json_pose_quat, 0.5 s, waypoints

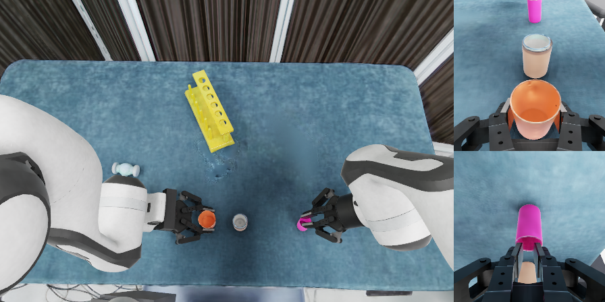R 292 -194 74, -7 57 -82, -100 -10 2, 15. L 275 65 29, 7 -82 -57, -100 -9 1, 41. Camera 137 -12 849, 39 5 -92, 9 -100 -2
{"right": {"position": [0.292, -0.194, 0.074], "rotation": [0.195, -0.703, 0.643, 0.232], "gripper": 0.015}, "left": {"position": [0.275, 0.065, 0.029], "rotation": [0.314, 0.656, -0.596, 0.340], "gripper": 0.041}}

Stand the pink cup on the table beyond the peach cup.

{"right": {"position": [0.294, -0.194, 0.072], "rotation": [0.204, -0.704, 0.643, 0.224]}, "left": {"position": [0.275, 0.066, 0.029], "rotation": [0.314, 0.655, -0.597, 0.340], "gripper": 0.001}}
